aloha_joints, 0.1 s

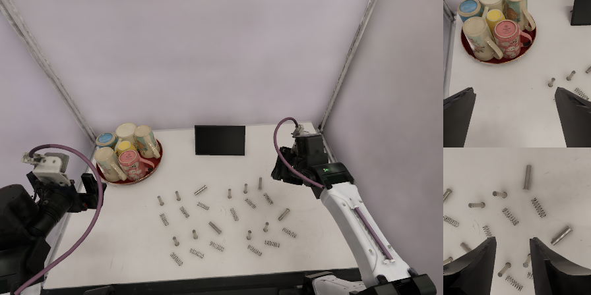R joints 8 71 70 -44 -3 21, 322 -239 225, 70 15 -70, -10 -95 -30, 38. L joints 7 42 66 -38 11 5, 248 310 345, 96 -7 -29, -9 -100 -4, 87. Camera -105 -46 859, 66 -1 -75, -5 -100 -3
[0.130, 0.738, 1.159, -0.667, 0.192, 0.095, 1.00, 0.132, 1.238, 1.228, -0.775, -0.052, 0.373, 0.44]

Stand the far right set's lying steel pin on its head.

[0.130, 0.738, 1.159, -0.667, 0.192, 0.095, 1.00, 0.155, 1.391, 1.315, -0.813, 0.001, 0.377, 0.43]
